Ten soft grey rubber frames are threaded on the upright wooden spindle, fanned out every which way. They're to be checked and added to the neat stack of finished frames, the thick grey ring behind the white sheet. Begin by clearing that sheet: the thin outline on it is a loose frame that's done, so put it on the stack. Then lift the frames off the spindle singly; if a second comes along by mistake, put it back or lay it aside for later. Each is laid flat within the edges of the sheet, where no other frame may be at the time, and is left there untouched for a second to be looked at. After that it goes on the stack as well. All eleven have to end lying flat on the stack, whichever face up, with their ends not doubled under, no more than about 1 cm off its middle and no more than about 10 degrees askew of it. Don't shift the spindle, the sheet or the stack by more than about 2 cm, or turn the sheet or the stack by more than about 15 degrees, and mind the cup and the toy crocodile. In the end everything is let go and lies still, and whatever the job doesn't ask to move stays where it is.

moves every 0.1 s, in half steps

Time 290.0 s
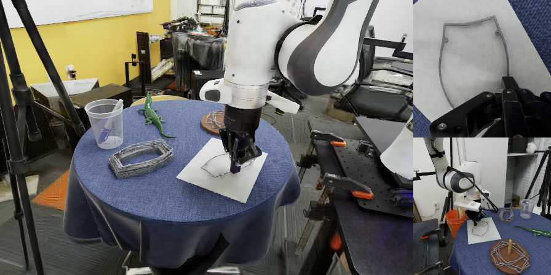C531 R523591368503600499550498413002e585431376

R489510502
R493502500
R493500500
R493500500
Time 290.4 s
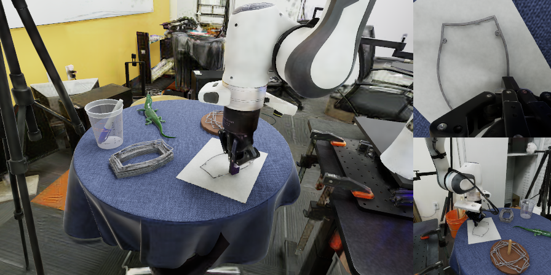C531 R522592369503600499549498413002e584432376

R494500499
R496500498501500504521
R502500499501500502521
R503500498501500502518
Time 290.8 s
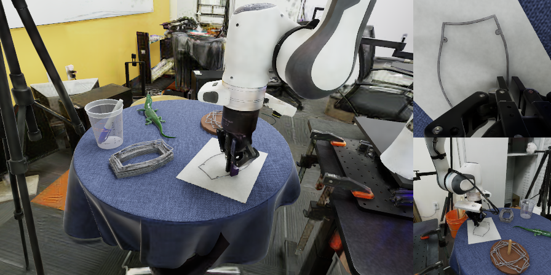C531 R521592368501600499550499413018e583432376

R503500498500500500509
R504480499
R504460499
R501452497
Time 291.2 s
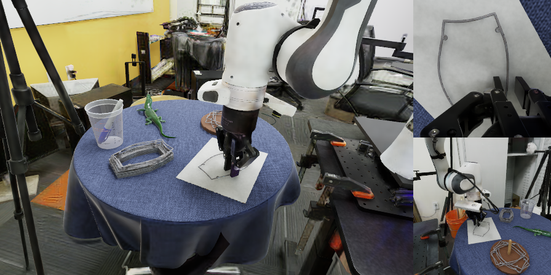C531 R521592368500600499550499413023e583432376

R502446496
R508456497
R513468498
R516478499
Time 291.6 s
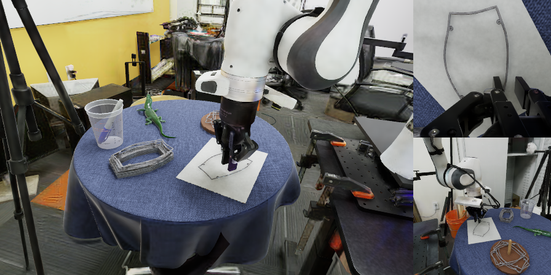C531 R519587368498600500550501414023e587429375

R517484500498502494500
R517486500498504494500
R513486501
R507490500
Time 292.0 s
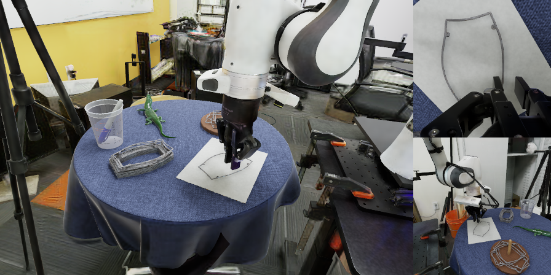C531 R521586368501600499548499412023e589428375

R503494501
hold
hold
hold
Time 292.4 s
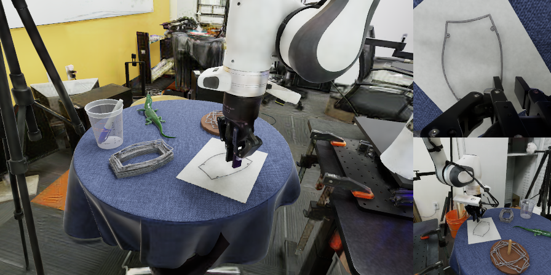C531 R521585368501600499549499413023e590428375

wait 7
R497516499
R496530501
R496542501
R489548502
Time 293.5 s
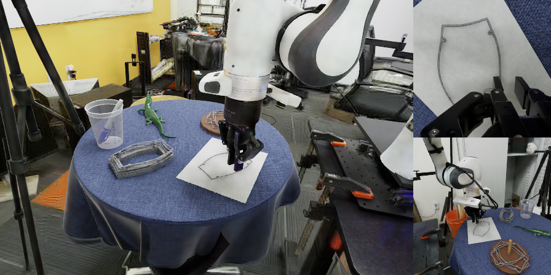C531 R523588368503600499549498413023e588429375

R485544503
R482540502
R481528501502498506500
R481518501502498506500
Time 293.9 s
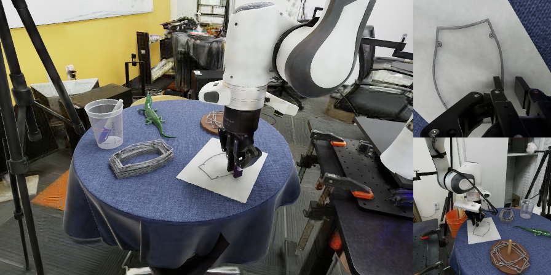C531 R523592368503600498548497412023e584432376

R483510500503498505500
R484506501503498505500
R484504501503498505500
R484504501503498505500
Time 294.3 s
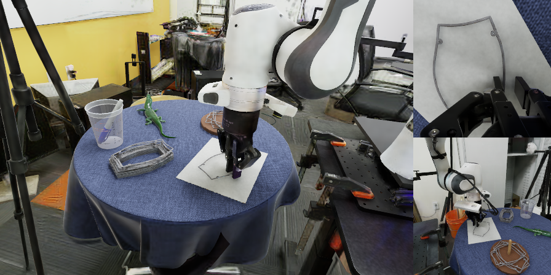C531 R522593368502600498549497413023e583432376

R488504501
R492504498
R496504498
hold
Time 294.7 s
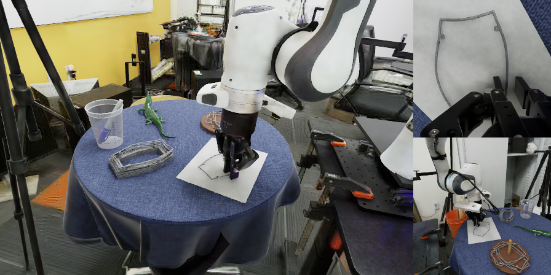C531 R521593368501600499549499413023e582433376

hold
hold
hold
R501500502500500500477
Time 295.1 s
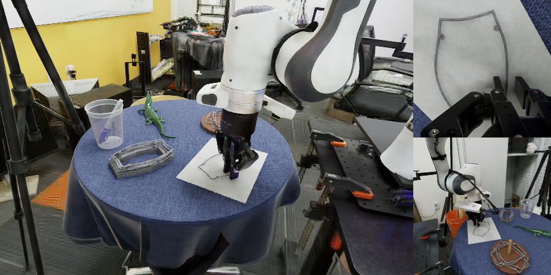C531 R521593368501600499549499413023e582433375

R501500502500500500477
R503500501500500500481
R502500499500500500491
R502484499
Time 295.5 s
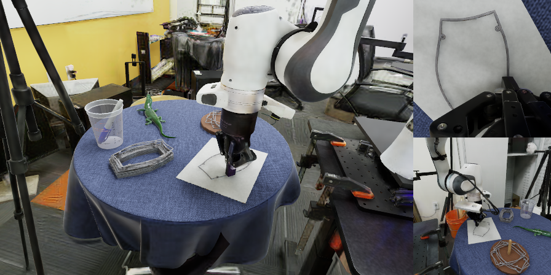C531 R520593368500600499549499413002e582433376

R502468499
R499430498
R496394498
R456382499
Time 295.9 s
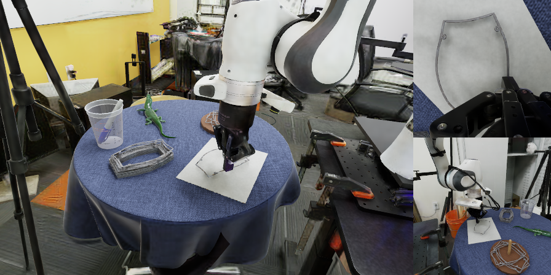C531 R518587367499600500549500413002e586430375

R415384502
R370418501498502497498
R339456498497502495498
R322488495496502493498
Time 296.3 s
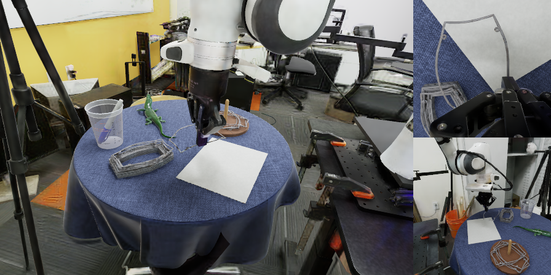C531 R502573368497600502548503412002e590428375

R311510488494502492498
R330526485493502490498
R350530486494502492498
R396534489494502492498
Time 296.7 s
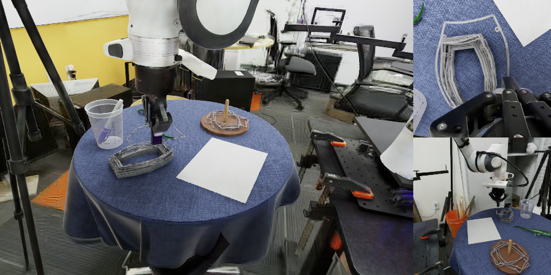C531 R475574368498600501546502411002e574440376

R434532492496500493498
R467528494497500492498
R485524496498500494498
R495518496
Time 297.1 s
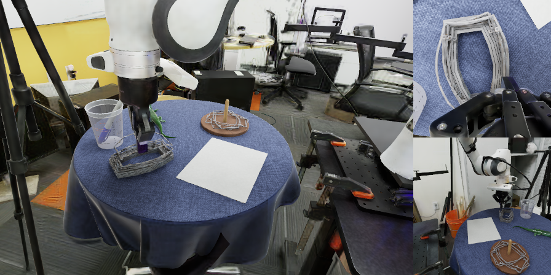C531 R469579367498600500546500411002e568446377

R498516497
R499514496
R498514497
R498516497
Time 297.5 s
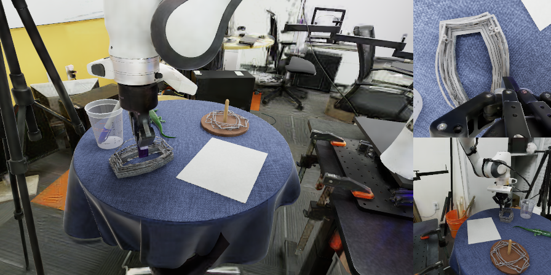C531 R469582367500600500546500411002e567448377

R496516498
R496516498
R493514497
R493508497
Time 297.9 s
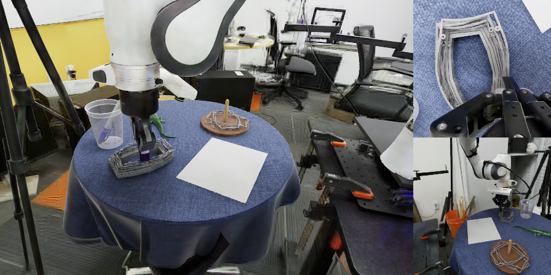C531 R470585367501600499546499411002e565450377

R492504498
R492498498
R492496498
R493496497
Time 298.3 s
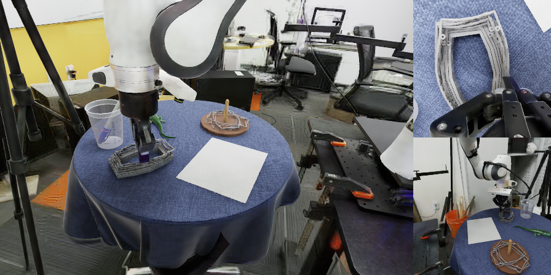C531 R469586367501600499546499411002e565450377

R493496497
R496498498
hold
hold
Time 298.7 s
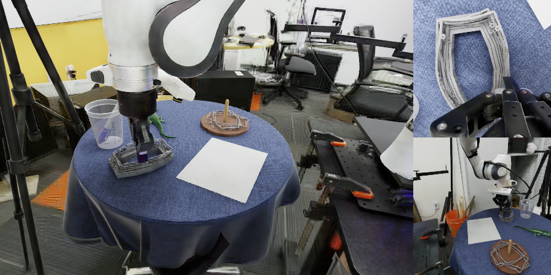C531 R469585367500600499546499411002e565450377

hold
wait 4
R503500501499498498514
R503500501499498498512
R503500501499498498510
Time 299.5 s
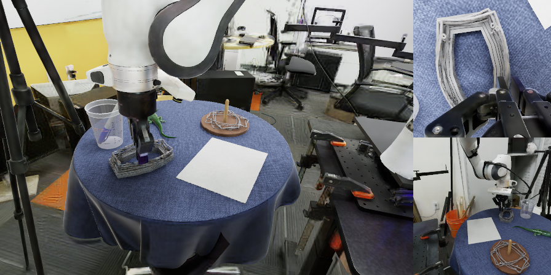C531 R468586367500600499546499411014e565450377

R502498499
R502484499
R502468499
R515438512498504501500
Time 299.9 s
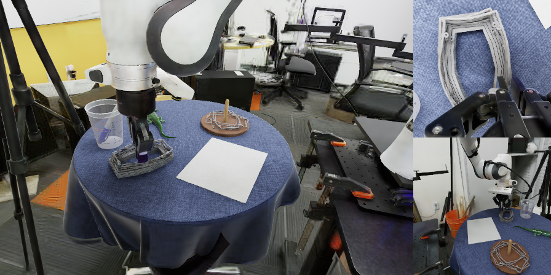C531 R468584367500600500546500411014e566450377

R531410525498508501500
R569398559498514501500
R608398588498520501500
R641414612497526502500
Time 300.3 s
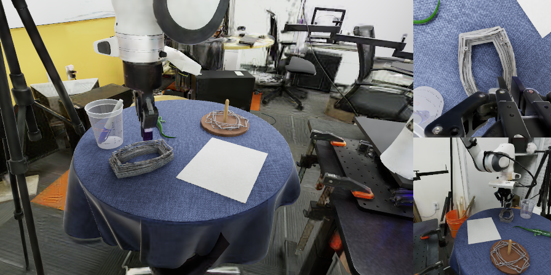C531 R473572376500600500540500408014e573442379

R661428623498528504500
R668444626497532507500
R667456621498534508500
R665470618500536510500
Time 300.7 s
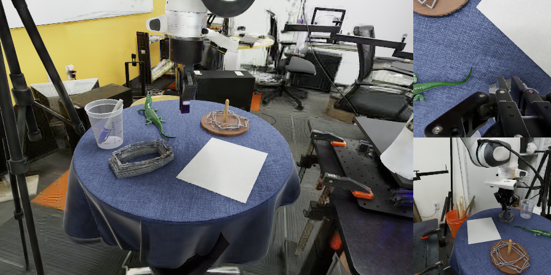C531 R490565395500600499527499404014e586431382

R662480617500536510500
R651488608501536512500
R638492600501536512500
R610494573501534512500
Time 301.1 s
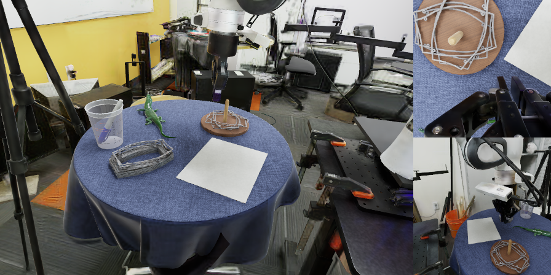C531 R510564414497600499508499400014e599424384

R585494551501530512500
R560492527500526510500
R543492514500522510500
R529492504501516509500
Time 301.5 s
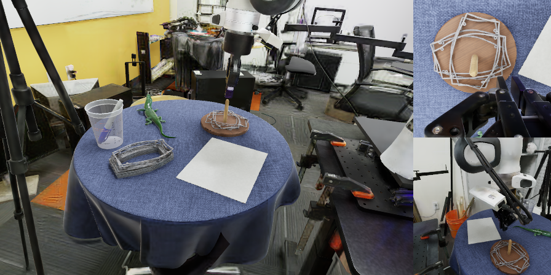C531 R520564422494600499495498400014e604423384

R522494500502512506500
R517494496502510506500
R514494495502508506500
R512494497502506506500
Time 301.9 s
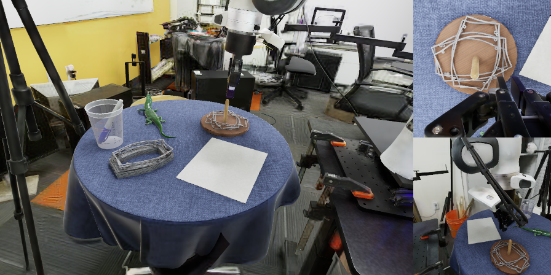C531 R521564423493600499493498400014e605422384

R513494498502506506500
R512494497502506503500
R509494496
R505496497
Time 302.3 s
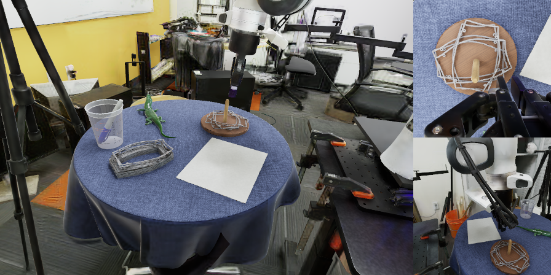C531 R522564422491600500490499401014e607421383

hold
hold
hold
R497502502
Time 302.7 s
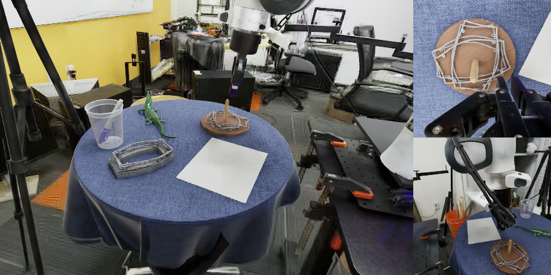C531 R523563422491600500489499401014e607421383

R497502502
R497502502
R498502504
R498502504
R498502504
R498502504
R506522501
R514540500500498500500
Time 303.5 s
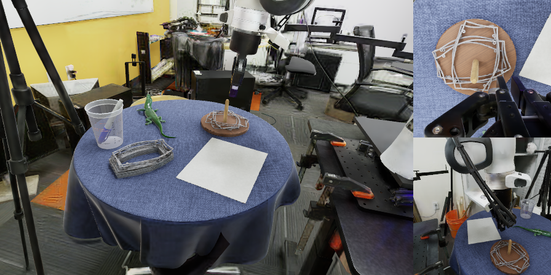C531 R523564422491600500490499401014e607422383

R522574497
R530602494500494500500
R524606496
R513600498
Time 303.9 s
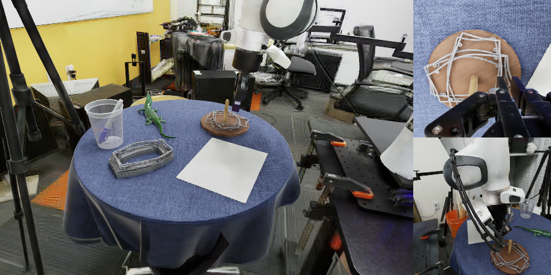C531 R526574422491600500490500401014e601424387

R503578501
R497560502
R492542506
R490532507
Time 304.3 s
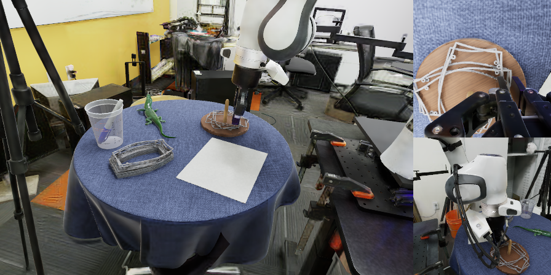C531 R527585421492600500490499400014e593429391

R490520507
R495512506
R495506506
R497502507
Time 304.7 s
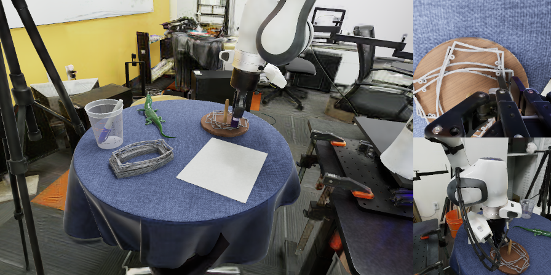C531 R526587421492600500491499400014e591430392

R497502507
R499502506
R498502504
hold
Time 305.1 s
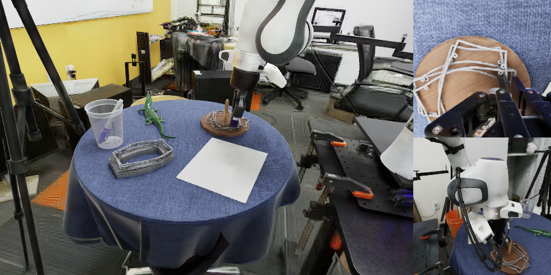C531 R526587422491600500492500400014e591430392

hold
hold
hold
hold
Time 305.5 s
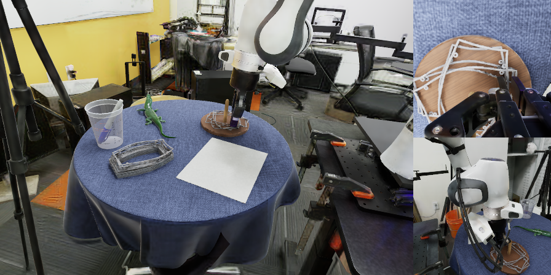C531 R526587422491600500492499400014e591431392

hold
hold
R502500499500500500486
R502500499500500500486
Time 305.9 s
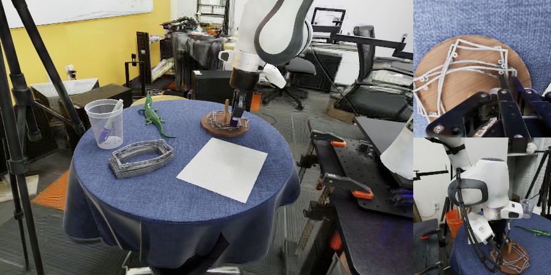C531 R526587422491600500492499400007e591431392

R502500499500500500490
hold
R500486500
R500474500
R500442500
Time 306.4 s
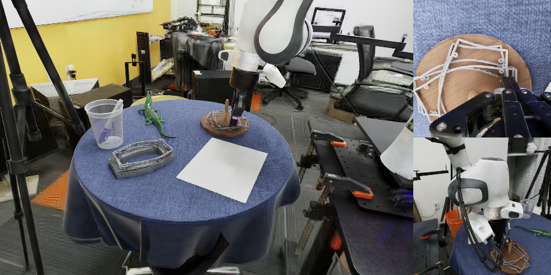C531 R525587422491600500492499400003e592430392

R502410499498500497497
R507380496498500489497
R510360493498500487498
R513378494499502484498
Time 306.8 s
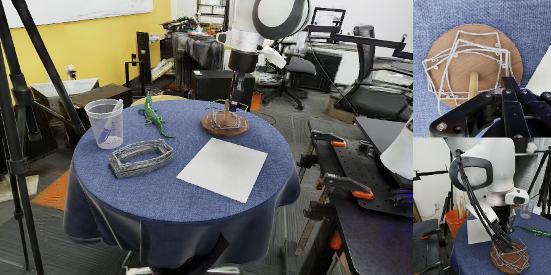C531 R524573422493600498493498400003e600425387

R517404496500502483498
R521444498502502484498
R521474503504502488498
R519490504503504491498
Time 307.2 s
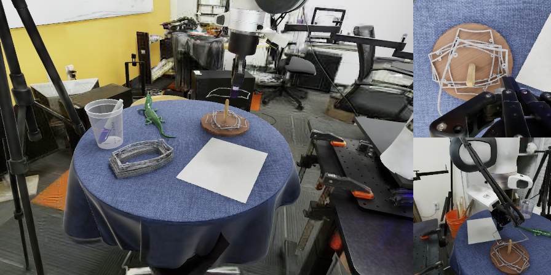C531 R524564421496600498493497400003e606422383

R518496505503504491498
R518496505503504491498
R516494506504502492498
R511494505504502495498
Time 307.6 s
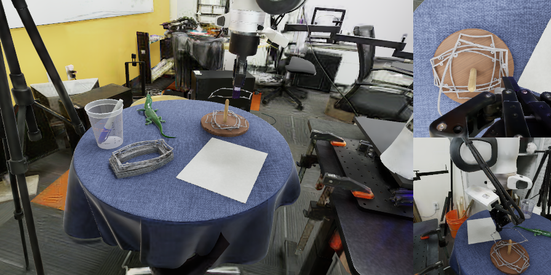C531 R525565421499600498492498400003e606422383

R507492503
R504492502
R503494501
R502496499
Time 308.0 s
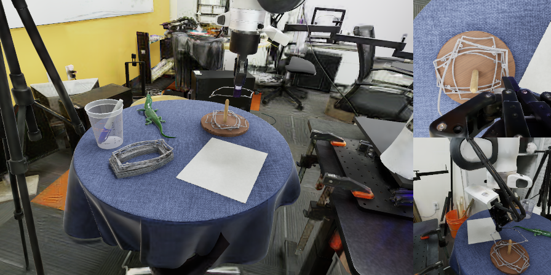C531 R526564422500600499492499400003e607421383

hold
hold
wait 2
R504502481500486500498
R505502461500472500498
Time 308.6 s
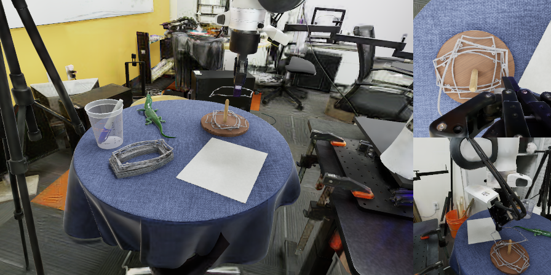C531 R526564421500600500494500400003e607421382

R508502415498450501498
R511500377498436501498
R515512345498424501498
R517524329499416503498
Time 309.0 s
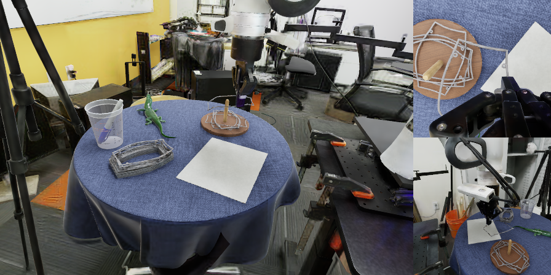C531 R527565406503600499520498402003e608420379

R518558338499414506498
R516590353499416506498
R513614385499424506498
R506628409498432504498
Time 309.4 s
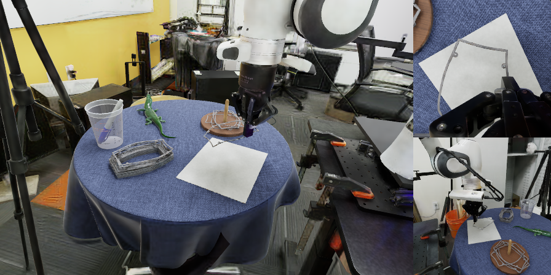C531 R531575380502600501562499421003e604422375

R498618441495452503498
R491604465495468503498
R487578487495482503498
R480556499498490504498
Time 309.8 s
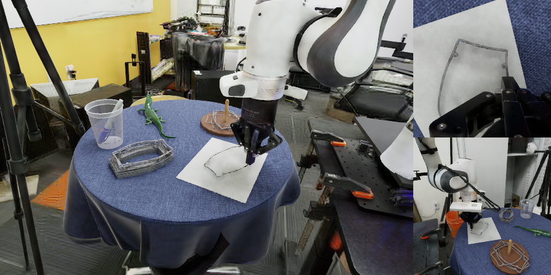C531 R533589374503600500573498432003e592427377

R477534501498494504498
R477520499499496506498
R479512497497498507498
R481510496497498507498
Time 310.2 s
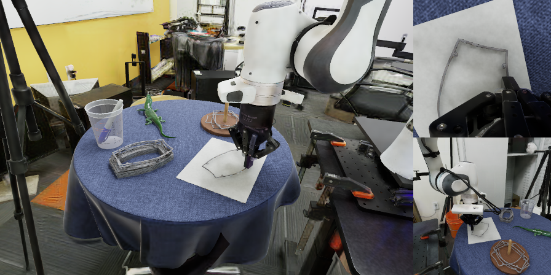C531 R532591374503600500574498433003e589429377

R483510497496498505498
R484510498
R487510499498498504521
R493508500499498503521
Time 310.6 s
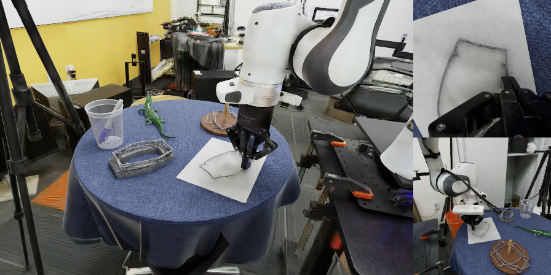C531 R530592374501600500574499433009e587429378

R496504501498498501518
R498502501500498500509
R498478501
R498456501500502500500
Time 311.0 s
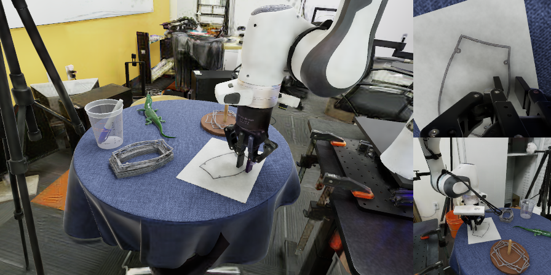C531 R530593374501600499575499434023e586430378

R497448495
R498446489501506497500
R502456489501506497500
R508468490501506497500
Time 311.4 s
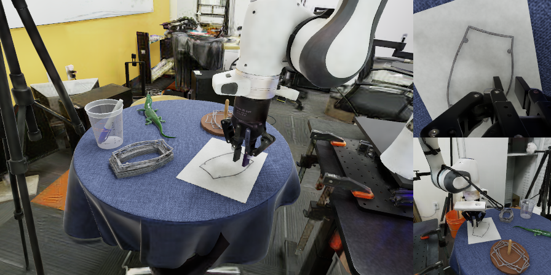C531 R527587373499600499575501433023e590428378

R513480494499504496500
R517486496501504494500
R519488497501504494500
R517488496501504494500
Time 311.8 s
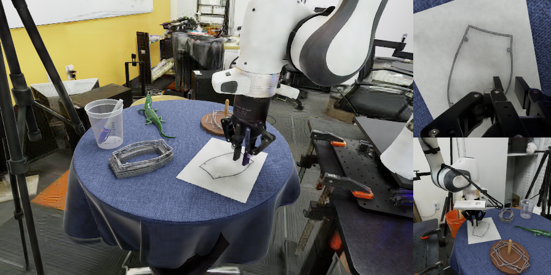C531 R527587373499600499574500433023e591427377

R514486495
R511488495
R508492497
R507496500
